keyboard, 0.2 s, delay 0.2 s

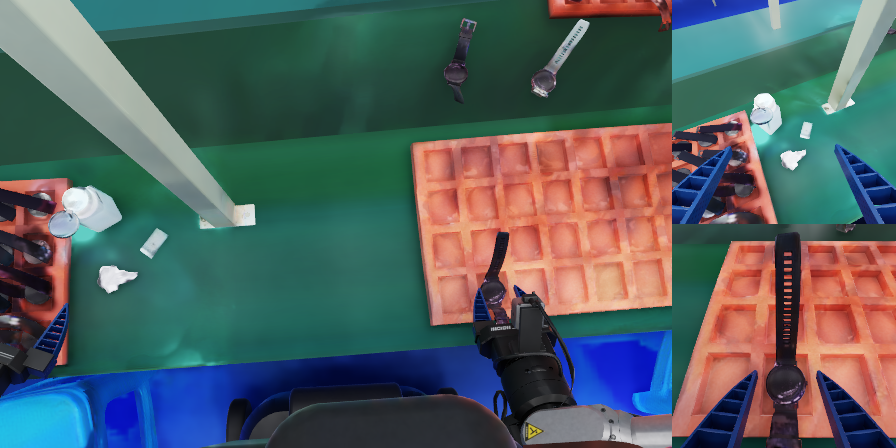R 277 990 58, -6 64 77, 100 0 9, 58. L -426 801 37, 24 56 79, 95 2 -30, 102. Camera 1040, 0 98 18, 100 0 0

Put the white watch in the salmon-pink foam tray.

R> a1 r9 w8 z5
